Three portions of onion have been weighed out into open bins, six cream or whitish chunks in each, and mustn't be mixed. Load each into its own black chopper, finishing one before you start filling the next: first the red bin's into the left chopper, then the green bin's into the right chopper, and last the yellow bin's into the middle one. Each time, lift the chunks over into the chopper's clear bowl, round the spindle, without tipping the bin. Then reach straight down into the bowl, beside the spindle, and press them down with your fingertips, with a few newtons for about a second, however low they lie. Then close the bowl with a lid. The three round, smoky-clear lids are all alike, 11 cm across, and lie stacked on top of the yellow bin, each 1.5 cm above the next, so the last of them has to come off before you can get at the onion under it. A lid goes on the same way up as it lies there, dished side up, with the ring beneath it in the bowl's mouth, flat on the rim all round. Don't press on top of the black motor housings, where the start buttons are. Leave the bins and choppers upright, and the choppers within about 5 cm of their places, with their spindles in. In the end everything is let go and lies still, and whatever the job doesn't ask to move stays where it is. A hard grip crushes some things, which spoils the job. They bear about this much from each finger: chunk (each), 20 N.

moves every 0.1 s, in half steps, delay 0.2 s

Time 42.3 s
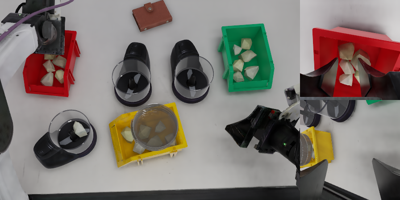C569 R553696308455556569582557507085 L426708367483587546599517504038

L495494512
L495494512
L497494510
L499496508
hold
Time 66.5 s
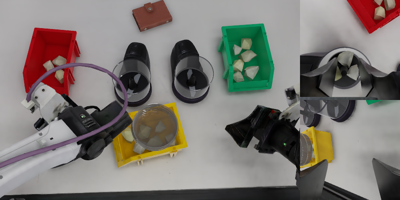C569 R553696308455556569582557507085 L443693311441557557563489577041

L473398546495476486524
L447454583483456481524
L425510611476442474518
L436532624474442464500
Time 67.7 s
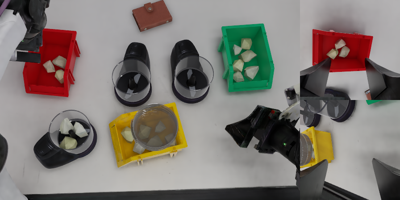C569 R553696308455556569582557507085 L421679353444580522497471596065

L511540515
L509524511
L507516510
L507514510
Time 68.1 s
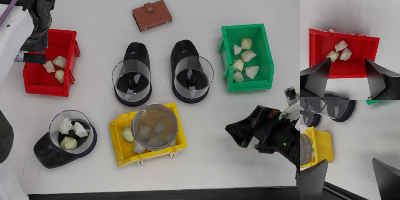C569 R553696308455556569582557507085 L422686355446582518496476597065

L507516509
L507516509
L506516506
L506512504
L504506502
hold
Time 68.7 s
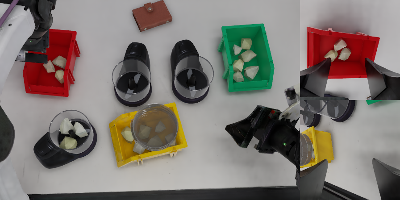C569 R553696308455556569582557507085 L422688356447583518495476597065

hold
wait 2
L500514500496502502495
L500528502492502501495
L500550504486502503492
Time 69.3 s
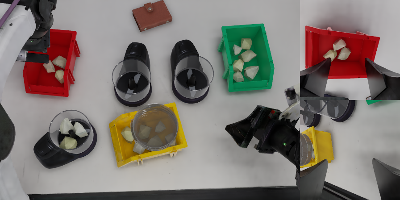C569 R553696308455556569582557507085 L423688356447583518494475597065

L500570506482502503495
L500576506480502503500
L500574504480502503500
L498564504482502503500
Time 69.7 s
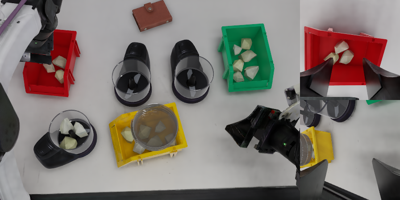C569 R553696308455556569582557507085 L423696357446583512494482598056

L498558504484500503500
L496546502488500503500
L496536500490500501500
L494528496490500501500
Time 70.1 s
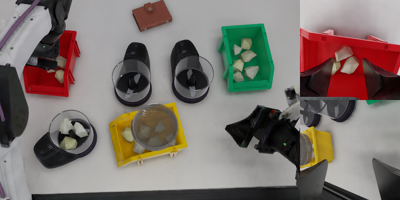C569 R553696308455556569582557507085 L423707358445583505495491599056

L492524495492500501500
L492524495492500501500
L490528493490500501500
L490526493490500501500
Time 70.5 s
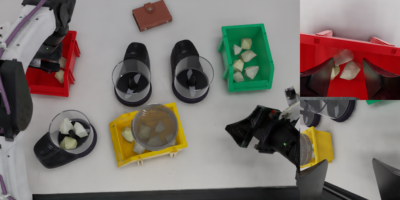C569 R553696308455556569582557507085 L423712358445583502495494600056

L490526493490500501500
L490516493494500502500
L492508493
L492502495
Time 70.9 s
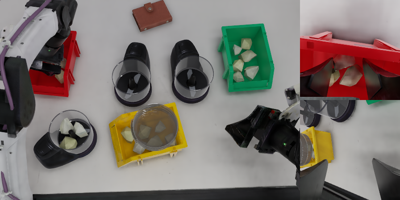C569 R553696308455556569582557507085 L423716358444583499494497600056

L492500493
L493500491494500502495
L493500491494500502495
L493500491496500502492
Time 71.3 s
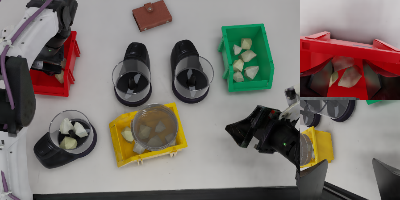C569 R553696308455556569582557507085 L423717358444583500494497600056

L493500491496500502492
L495500492496500502492
L497500492496500502492
L498500494496502502492
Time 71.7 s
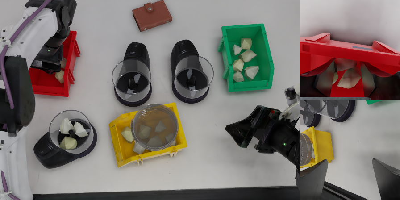C569 R553696308455556569582557507085 L422717358444583499494497600045

L498500496498502500492
L500500498498502500492
L500502498498500500492
L500502498500500500495
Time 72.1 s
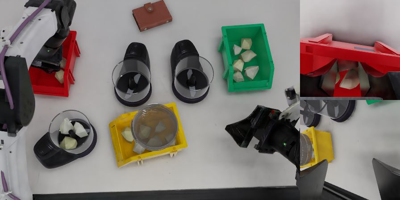C569 R553696308455556569582557507085 L422717357444583498494498600037

L500500500500500500495
L500502500500500500506
hold
hold
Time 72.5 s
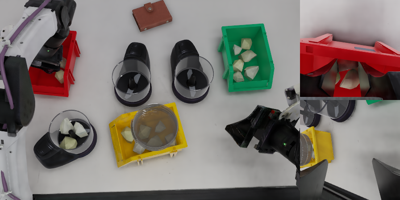C569 R553696308455556569582557507085 L422717357444583498495499600037

hold
L502488502502500500500
L506474504506502500500
L508444505512502499500
L510414505520502497500
L510370505526502498500
L510332503530502496500
L517298479533512492500
L527278460535520488500
L545330425529538484500
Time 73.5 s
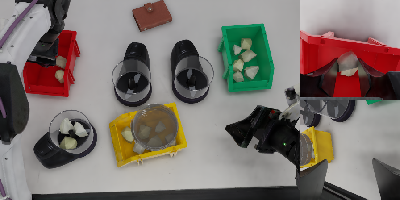C569 R553696308455556569582557507085 L422704358445583505495491599037

L563392398523552479500
L583462367516570477500
L599496370518582473500
L608496379528590472500
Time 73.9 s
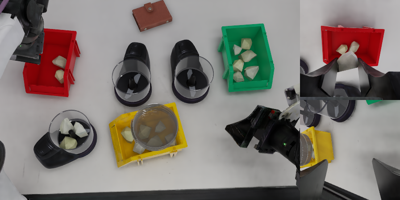C569 R553696308455556569582557507085 L425679344452585522508479597037

L612484383536596470500
L613484389538598470500
L613494391534598474500
L598518416519582481500
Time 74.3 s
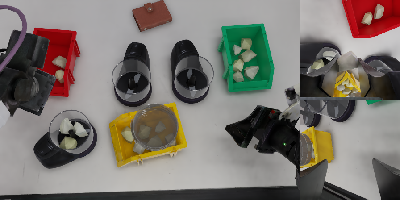C569 R553696308455556569582557507085 L436681319475587542542471586037

L584540435505568490500
L560544472494544496500
L544542495492526497500
L532524508496514496500
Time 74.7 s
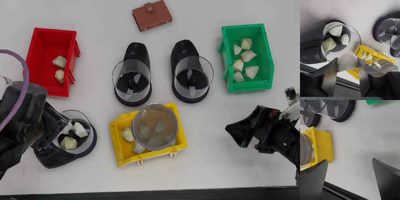C569 R553696308455556569582557507085 L447683303499585553568462562037

L527510512503510492500
L523500510509508491500
L523496510511508491500
L521496509509506491500
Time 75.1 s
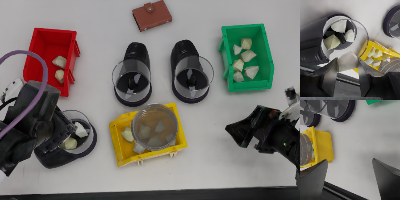C569 R553696308455556569582557507085 L449688302500589546573469561037

L521496509509506491500
L519496509509506491500
L516496507507504492500
L510496507504504496500
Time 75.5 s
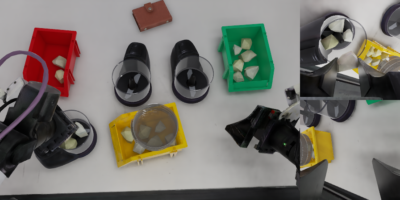C569 R553696308455556569582557507085 L450688303502588547573466560037

L506496504
hold
hold
hold
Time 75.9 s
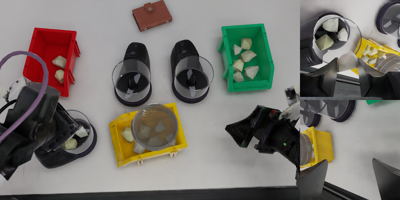C569 R553696308455556569582557507085 L451688303505587550573463557037

hold
L498514500494498504500
L498528500488498507500
L500540500481500509500
L500544500479500511500
L500542498481500509500
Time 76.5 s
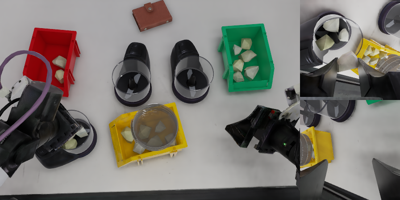C569 R553696308455556569582557507085 L452690303504588547574466558037

L500538498481500509500
L502532498484500507500
L504530498486500507500
L504516498492500505500
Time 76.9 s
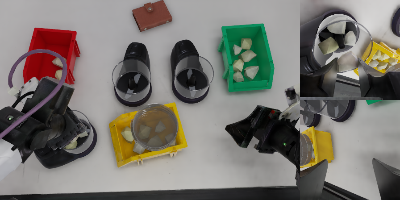C569 R553696308455556569582557507085 L451697303499593536576477561037

L504504500
L500496502500498500514
L498494504500498500508
L498494504500498500506
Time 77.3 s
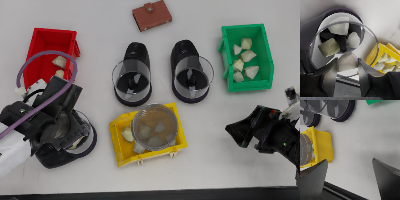C569 R553696308455556569582557507085 L452701302497595531577482561038

L498496500
L500496500
L500496500
L500496500
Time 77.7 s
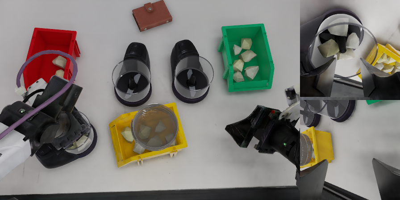C569 R553696308455556569582557507085 L452700303497595532577482561046

L500496500
hold
hold
hold
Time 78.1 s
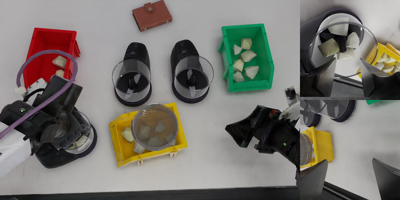C569 R553696308455556569582557507085 L452700303497595531577483561046

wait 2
L496484506508496497500
L491468507516494493500
L485428521527490488500
L480394533535488484500
L463410580531478490500
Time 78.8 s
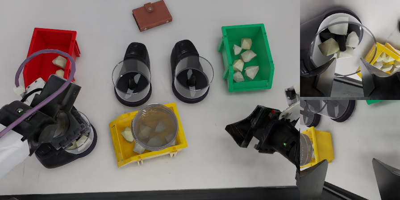C569 R553696308455556569582557507085 L452698303498594534576480561046

L448442621524470498500
L436484650514464503500
L437504666512464505500
L439498674516464505500
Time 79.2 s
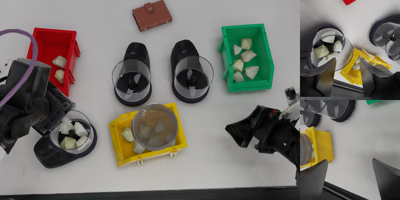C569 R553696308455556569582557507085 L446684315498588548565465567046

L436476680526464504500
L434468684530460506500
L432476680526458506500
L447518631512466507500
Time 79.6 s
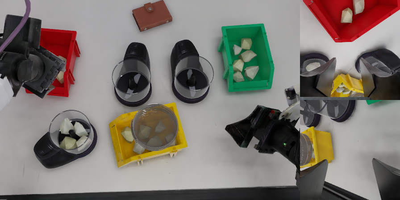C569 R553696308455556569582557507085 L437687340489588546552466578046

L460552588499476508500
L475560538493484508500
L483548519493490508500
L485516515502492506500
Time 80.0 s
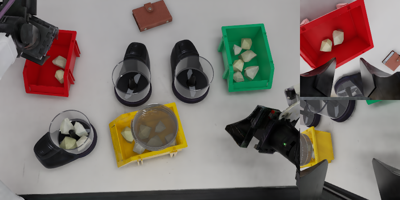C569 R553696308455556569582557507085 L431691359481587546541465584046

L485496515506494506500
L487488515508494507500
L487490515508494507500
L485494511506494506500
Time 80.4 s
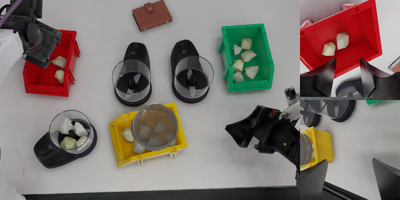C569 R553696308455556569582557507085 L431696359480589541540469586046

L485496509506494506500
L487496509506496504500
L491496509506496504500
L496498506
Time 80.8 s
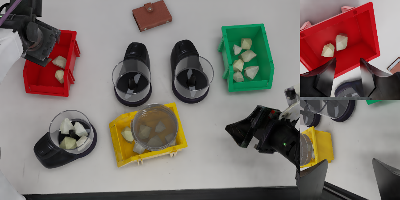C569 R553696308455556569582557507085 L430695360478588542540468586046

hold
hold
L502502496
L502504494
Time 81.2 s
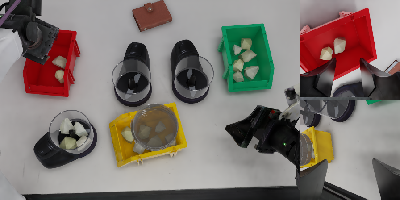C569 R553696308455556569582557507085 L429695361476586544539467586046

L502504494
L502504494
L502504494
L502504494
L502504494
L504520496494502500495
L506536496490502499495
L508560501484502499500
L508582501478502501500
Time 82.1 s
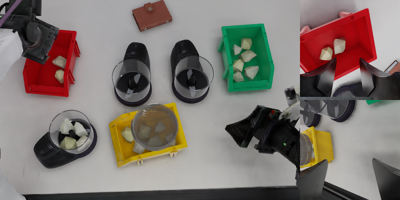C569 R553696308455556569582557507085 L429695361476586544539467586043

L508586503478502501500
L510572507482502499500
L509544513490502499500
L511528517494502498500
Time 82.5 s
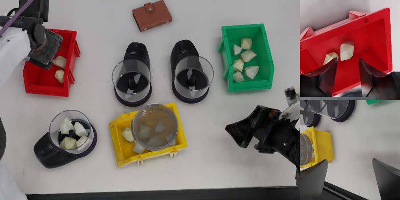C569 R553696308455556569582557507085 L429707360475591534539477589041

L513520521496502498500
L513518523
L513518523498502498500
L511518519
